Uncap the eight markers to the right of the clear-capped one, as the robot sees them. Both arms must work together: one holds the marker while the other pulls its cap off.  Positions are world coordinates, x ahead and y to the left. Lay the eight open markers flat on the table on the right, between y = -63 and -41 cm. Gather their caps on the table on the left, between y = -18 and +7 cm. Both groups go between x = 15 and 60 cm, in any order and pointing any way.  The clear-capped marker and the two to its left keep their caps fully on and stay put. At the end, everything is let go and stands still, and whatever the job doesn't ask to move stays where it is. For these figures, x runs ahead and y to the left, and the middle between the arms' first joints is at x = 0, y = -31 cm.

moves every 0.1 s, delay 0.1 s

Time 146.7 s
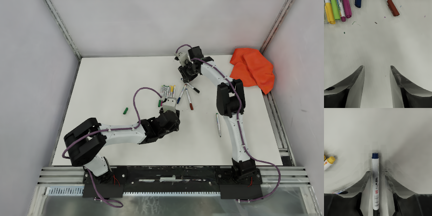C560 R531732427462582542575501567021 L512718353541555573591479465034

R499507496
R499507496
R499506496
R500504497
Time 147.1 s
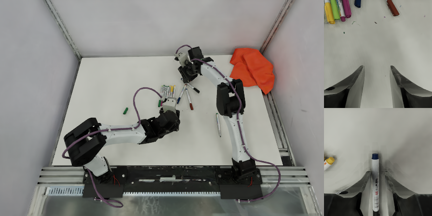C560 R531733426462582542575501567021 L512718353541555573591479465034

hold
hold
hold
hold
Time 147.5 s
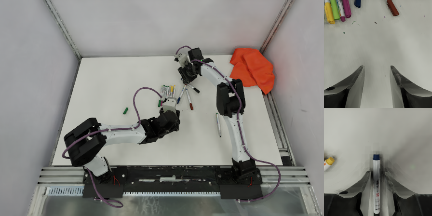C560 R531734426461582542574501567021 L512718353541555572591479465034

hold
hold
hold
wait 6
R500499499500500499478
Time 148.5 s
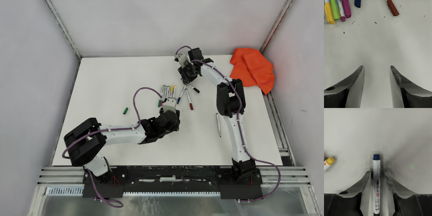C560 R531734426461582542574501567021 L512718353541555572591479465034

R500500499500500499478
R500499499500500500487
R501499500500500500491
R501500500500500500491
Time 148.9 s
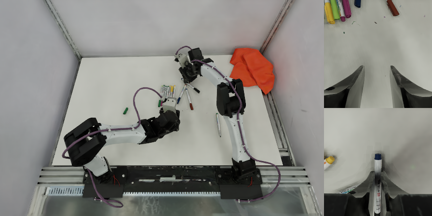C560 R531734426461582541574501567009 L512718353541555572591479465034

R500499501500500500491
R499478501
R500457501
R498451490501504502491
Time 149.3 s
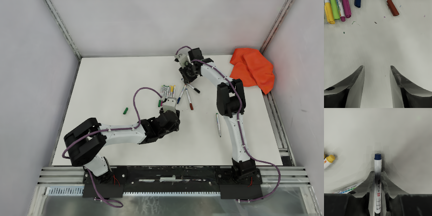C560 R532734425462583540574502567009 L512718353541555572591479465034

R496450482503509504491
R496465473502516507491
R493476477502522509491
R490484486504526511491
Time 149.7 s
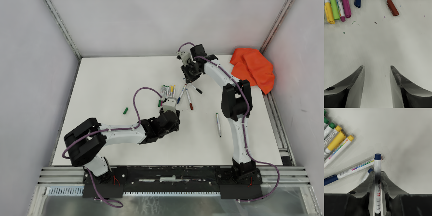C560 R533722415462584539578506562009 L512718353541555572591479465034

R490491491504528512491
R492493492504530512491
R492489494505531512491
R492485496506531512491
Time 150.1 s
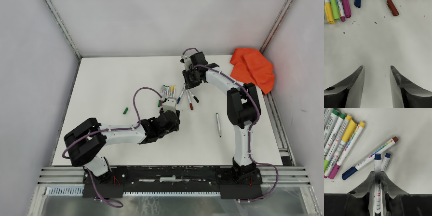C560 R532723405466583544590515542009 L512718353541555572591479465034

R491484496507532513491
R492485495507532513491
R493488493506532513491
R493489494505532513491
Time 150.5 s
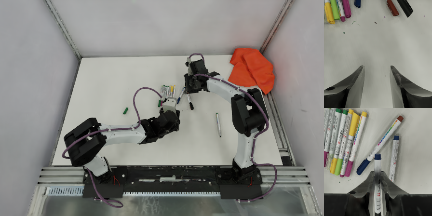C560 R530721396471581552596523518009 L512718353541555572591479465034

R494490494505532512491
R495491502506525509491
R496492502506524509491
R497493504506523508491
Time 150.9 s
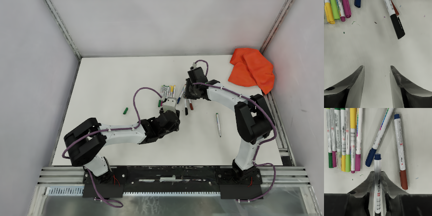C560 R529721389477579557595531495009 L512718353541555572591479465034

R498495501505522508491
R498493504506517506491
R498493507506516505491
R499494508506515505491
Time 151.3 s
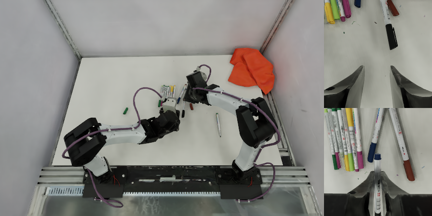C560 R528721385481578559591536481009 L512718353541555572591479465034

R498496506506515504491
R498497504505514504491
R498496504505514504491
R498495506506513504491
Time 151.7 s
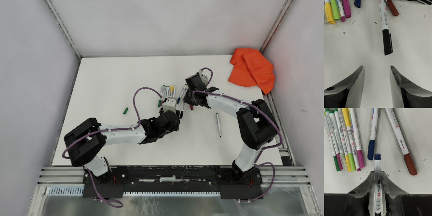C560 R528722383485578560588539472009 L512718353541555573591479465034

R499495509506511503491
R499495511506508502491
R499495513506506501491
R500495512506505500491
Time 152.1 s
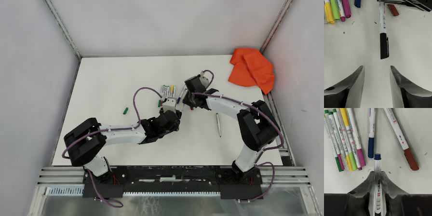C560 R528722382486578561585541467009 L512718353541555573591479465034

R500495512506505500491
R500495512506505500491
R499496510505504500491
R499498507504503500491
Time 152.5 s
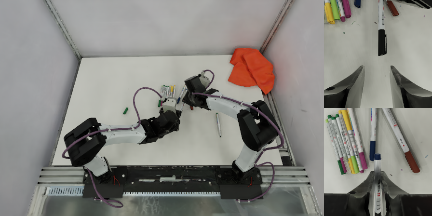C560 R528721383488576564584542466009 L512718353541555573591479465034

R499500504
R500502502
R501504500
R501504499
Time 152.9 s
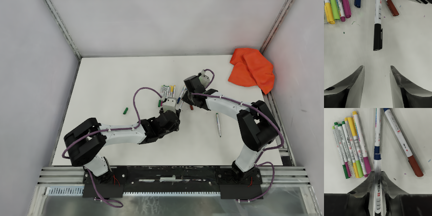C560 R528719385489573567583544465009 L512718353541555573591479465034

R501505498
R500505498
R501505498
R500504498
R500504498
R500504499
R500503499
R500503499
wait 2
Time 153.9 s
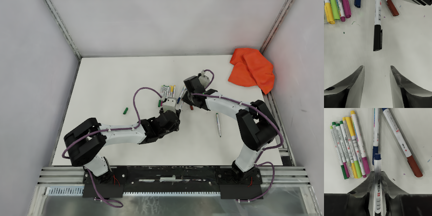C560 R528720385489574567583543465009 L512718353541555573591479465034

hold
L506503514
L512506527
L513508530
L511515529
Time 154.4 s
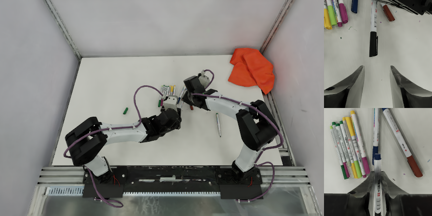C560 R528720385489574567583543465009 L515716356542554573591476465034

L507518522499502503500
L506514515500503502500
L504511510
L501510505500502502466
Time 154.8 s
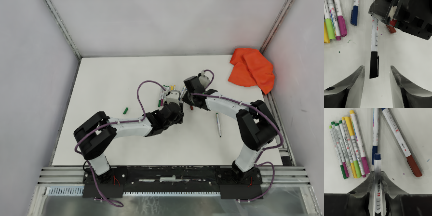C560 R528721385490574566583543465009 L518718362542554573591476465034

L501511503500501502466
L500511503500501503479
R498498500 L500511503499501502489
R498498500 L500510503499501502489
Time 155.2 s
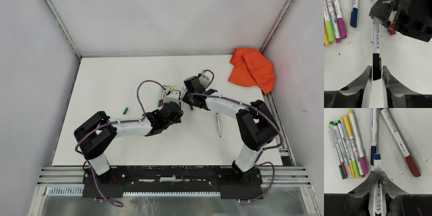C560 R528721385490574566584542465009 L518718363542554573591476465012

R497497500 L499509502499500502489
R501494506503502500491 L496507495498501503490
R504491511506505498491 L492506487497502503490
R510488518510509495491 L488506478495504504490
